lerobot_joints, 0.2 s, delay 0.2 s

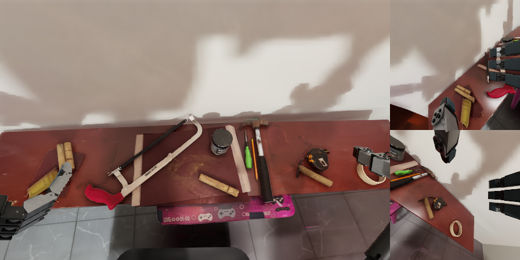R joints 104 -71 -124 -34 95 -92 -15, 517 -465 281, 60 20 -78, -20 98 10, 114, tips -112 -40 144, -161 -173 131, -136 -195 131, -109 -214 123. L joints -74 -67 -140 86 -68 -111 -2, 457 408 239, 89 27 -37, 27 -96 -5, 114, tips -112 41 144, -161 174 130, -135 196 130, -109 215 122. Torso joints 191. Base. Camera 312 10 734, 49 -5 -87, -1 -100 6
{"right_j1.pos": 103.9, "right_j2.pos": -70.5, "right_j3.pos": -124.4, "right_j4.pos": -34.3, "right_j5.pos": 95.1, "right_j6.pos": -92.0, "right_j7.pos": -14.8, "right_grip.pos": 100, "right_thumb_x.pos": -111.9, "right_thumb_y.pos": -40.3, "right_thumb_z.pos": 144.1, "right_index_x.pos": -161.3, "right_index_y.pos": -173.3, "right_index_z.pos": 130.9, "right_middle_x.pos": -135.9, "right_middle_y.pos": -195.2, "right_middle_z.pos": 130.6, "right_ring_x.pos": -109.4, "right_ring_y.pos": -214.3, "right_ring_z.pos": 122.9, "left_j1.pos": -74.2, "left_j2.pos": -66.9, "left_j3.pos": -140.4, "left_j4.pos": 86.4, "left_j5.pos": -67.5, "left_j6.pos": -110.7, "left_j7.pos": -1.9, "left_grip.pos": 100, "left_thumb_x.pos": -111.6, "left_thumb_y.pos": 41.4, "left_thumb_z.pos": 144.0, "left_index_x.pos": -160.6, "left_index_y.pos": 173.9, "left_index_z.pos": 129.8, "left_middle_x.pos": -135.3, "left_middle_y.pos": 195.9, "left_middle_z.pos": 129.6, "left_ring_x.pos": -108.8, "left_ring_y.pos": 215.0, "left_ring_z.pos": 121.8, "t1.pos": 191.0, "forward.pos": 0.0, "left.pos": 0.0, "turn_left.pos": 0.0}

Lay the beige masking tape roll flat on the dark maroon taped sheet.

{"right_j1.pos": 103.9, "right_j2.pos": -70.5, "right_j3.pos": -124.4, "right_j4.pos": -34.3, "right_j5.pos": 95.1, "right_j6.pos": -92.0, "right_j7.pos": -14.8, "right_grip.pos": 100, "right_thumb_x.pos": -111.9, "right_thumb_y.pos": -40.3, "right_thumb_z.pos": 144.1, "right_index_x.pos": -160.9, "right_index_y.pos": -172.9, "right_index_z.pos": 131.1, "right_middle_x.pos": -135.7, "right_middle_y.pos": -194.9, "right_middle_z.pos": 130.7, "right_ring_x.pos": -109.0, "right_ring_y.pos": -213.8, "right_ring_z.pos": 123.1, "left_j1.pos": -74.2, "left_j2.pos": -66.9, "left_j3.pos": -140.4, "left_j4.pos": 86.4, "left_j5.pos": -67.5, "left_j6.pos": -110.7, "left_j7.pos": -1.9, "left_grip.pos": 100, "left_thumb_x.pos": -111.6, "left_thumb_y.pos": 41.4, "left_thumb_z.pos": 144.0, "left_index_x.pos": -160.4, "left_index_y.pos": 173.8, "left_index_z.pos": 129.9, "left_middle_x.pos": -135.3, "left_middle_y.pos": 195.9, "left_middle_z.pos": 129.6, "left_ring_x.pos": -108.6, "left_ring_y.pos": 214.8, "left_ring_z.pos": 121.9, "t1.pos": 191.0, "forward.pos": 19.9, "left.pos": -3.0, "turn_left.pos": 0.0}
